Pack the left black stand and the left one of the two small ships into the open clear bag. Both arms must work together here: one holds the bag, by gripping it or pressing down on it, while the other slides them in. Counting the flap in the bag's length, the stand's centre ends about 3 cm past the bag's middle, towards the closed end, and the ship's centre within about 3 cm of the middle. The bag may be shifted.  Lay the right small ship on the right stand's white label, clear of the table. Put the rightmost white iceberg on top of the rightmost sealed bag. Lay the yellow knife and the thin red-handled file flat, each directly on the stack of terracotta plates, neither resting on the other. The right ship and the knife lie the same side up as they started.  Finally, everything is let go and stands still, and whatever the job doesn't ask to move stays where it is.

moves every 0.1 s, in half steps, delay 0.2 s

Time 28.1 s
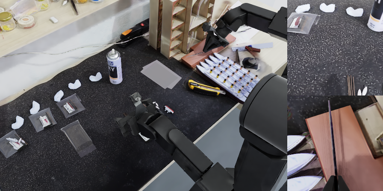C549 R564719503442579479468502595003e651665475 L480709411438540568574500568099e553702314

R496492502
R498496502
hold
hold
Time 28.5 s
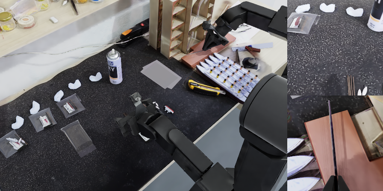C549 R563717503441578480468500595003e651664475 L480709411438540568574500568099e553702314

R500508502
R500516500
R502522500
R502520498
R506524501
R506528499
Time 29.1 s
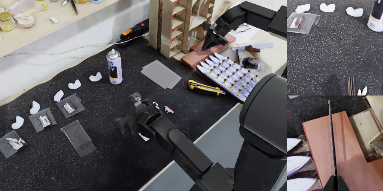C549 R562718504440578481467498594003e651664475 L480709411438540568574500568099e553702314

R504530498496502496500
R503532494
R499526492
R499520492
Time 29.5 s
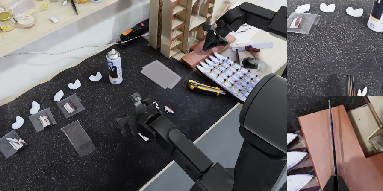C549 R563720505440578481468498595003e651664475 L480709411438540568574500568099e553702314

R499518492
R501518492
R501516492
R501518492
R501514492
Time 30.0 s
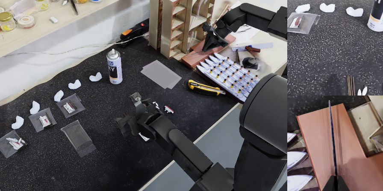C549 R563721505440578481468499595003e651665475 L480709411438540568574500568099e553702314

R500510496
R500504498
R502504498
hold
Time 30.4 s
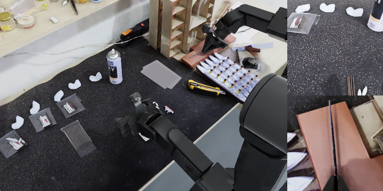C549 R563722504441578480468500595003e650665475 L480709411438540568574500568099e553702314

hold
R500502500
R502506502
R504506502500500500514
R502504500498500500510
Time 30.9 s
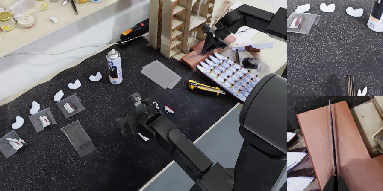C549 R563723504441578480468500595003e650665475 L480709411438540568574500568099e553702314

R500500500500500500505
hold
hold
hold
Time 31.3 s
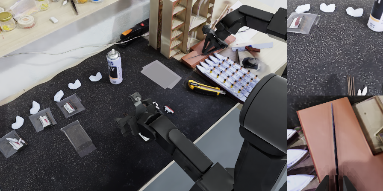C549 R564723504441578480468500595014e650665475 L480709411438540568574500568099e553702314

R500472500
R500444498
R496432474502512504540
R502438454506526505540
R513464421504522504537
R502468410501522508518
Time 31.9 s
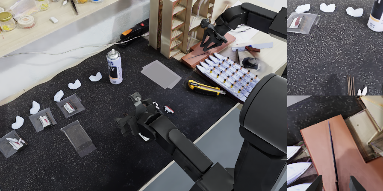C549 R563715501441579487481501598047e655667471 L480709411438540568574500568099e553702314

R496464433505516509507
R494462429503516508500
R496468429501526506500
R495472423503516508500
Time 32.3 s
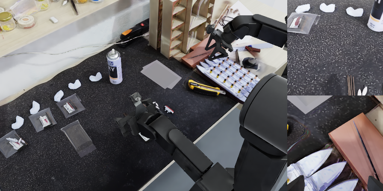C549 R565712489439579499500501600064e666675461 L480709411438540568574500568099e553702314

R495478419501514508500
R502478432502522504500
R503480418500520504500
R500488414500518504500
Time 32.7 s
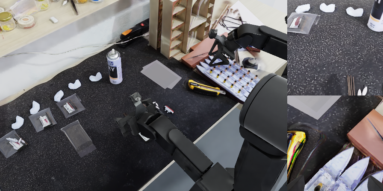C549 R565711478439579509515500599064e669681451 L480709411438540568574500568099e553702314

R501490424500516504500
R504494432500512502500
R503496440500508500500
R502494456
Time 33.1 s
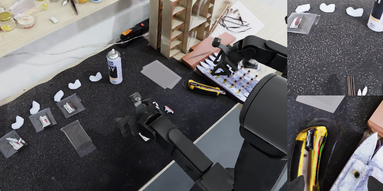C549 R567711463442579520532499595064e669689437 L480709411438540568574500568099e553702314

R497500470498502500500
R498508482498504496500
R494512477496502498500
R496512482498502498500
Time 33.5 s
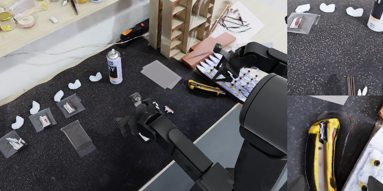C549 R567712458444580521535500594064e668692431 L480709411438540568574500568099e553702314

R501514486498504496500
R499516486496504496500
R499518486496502496500
R501518488497502494500
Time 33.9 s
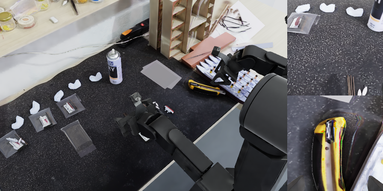C549 R565713455446581522537500593064e666694429 L480709411438540568574500568099e553702314

R505514492
R503510494
R504508498
R504508498
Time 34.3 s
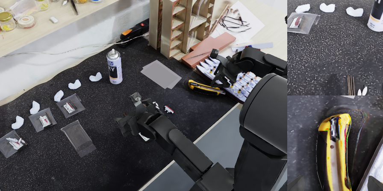C549 R565715454447582521538500593064e665695428 L480709411438540568574500568099e553702314

R504508498
R504508498
R504506498
R502504498
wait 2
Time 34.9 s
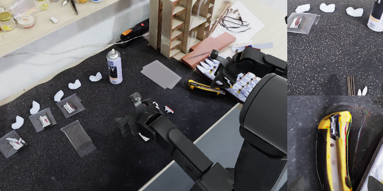C549 R565716454448583521538500592064e664695427 L480709411438540568574500568099e553702314

R486508499497510492500
R470514499491520483500
R448514493489518489500
R449510505495516491500
R473522510497508494500
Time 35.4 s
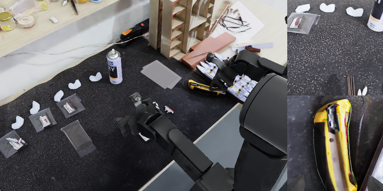C549 R562719452459588522548501588064e658698425 L480709411438540568574500568099e553702314

R479526510e484498517
R487526513e494496520
R489520513
R495516516
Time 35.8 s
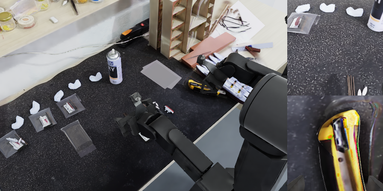C549 R557724452462590521551501586064e650700424 L480709411438540568574500568099e553702314

R497506514
R495504512
R495508512
R495514512
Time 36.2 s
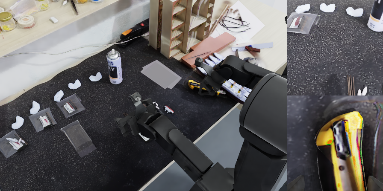C549 R557727454462590522552501586064e650700425 L480709411438540568574500568099e553702314

R495518510
R495518508e496494520
R500516504e498494518
R500514498
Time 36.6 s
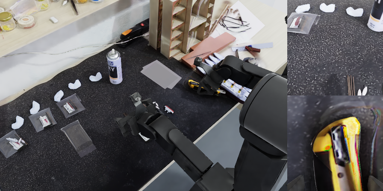C549 R556728456461589523553501585065e649700426 L480709411438540568574500568099e553702314

R500508498
R500508498
R500508498
R500506496
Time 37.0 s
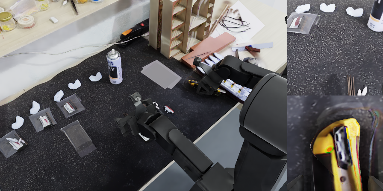C549 R556728456462589523552500585065e649699428 L480709411438540568574500568099e553702314

R498506496
R498504498
hold
R499492506
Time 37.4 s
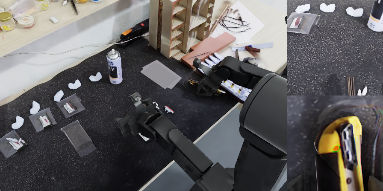C549 R556730455462590522551501586065e649699428 L480709411438540568574500568099e553702314

R500492504
R500492504
R500492504
R498494502
R498494502
R500494502
R500496502
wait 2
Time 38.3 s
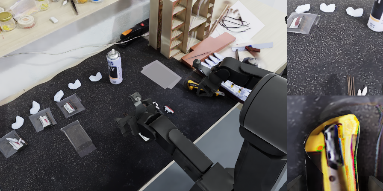C549 R556730455462590522551501586065e649699428 L480709411438540568574500568099e553702314

hold
R500498502502502500495
R500498500500500500495
R500500500500500500490
R500500502500500500490
R500500500500500500490
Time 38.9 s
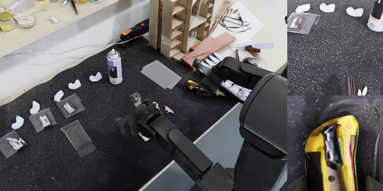C549 R556730455462590522551500586056e649699428 L480709411438540568574500568099e553702314

R502500500500500498495
R500500498500500500495
R498468498500500500495
R498436498500500500505
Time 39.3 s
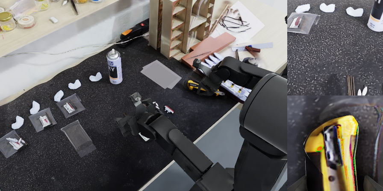C549 R556730455462590522551501586056e649699428 L480709411438540568574500568099e553702314

R492412519506510505500
R495406538507522507500
R500434546503532508500
R504460547503536508500
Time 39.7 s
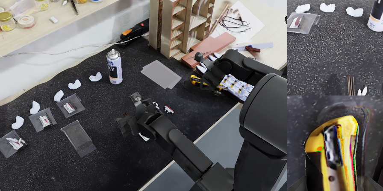C549 R558718458467591525558499581056e647699429 L480709411438540568574500568099e553702314

R509480551502538502500e476502502
R509484551502536502500e471500505
R509486557504536500500
R513494553500538500500
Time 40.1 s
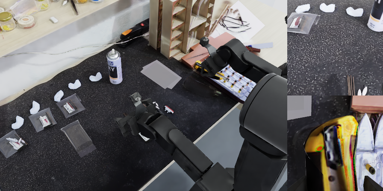C549 R560711468472589536578500563056e640700426 L480709411438540568574500568099e553702314

R512500549496540502500
R511506539489544505500
R519504554498538498500e439498482
R519500560498540502500e451492510
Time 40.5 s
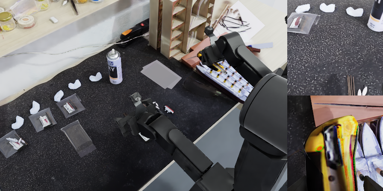C549 R564709478483589543592499539056e629702417 L480709411438540568574500568099e553702314

R517500558498536498500
R519504558496538500500
R515506556496538502500
R517510558496536500500
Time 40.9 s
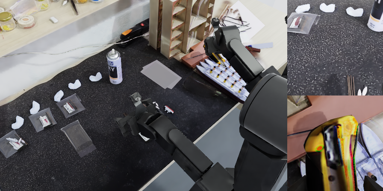C549 R570708490495588547599500511056e619701418 L480709411438540568574500568099e553702314

R522512562496538498500
R522514562496538498500
R520516562496536500500
R524518562494536499500
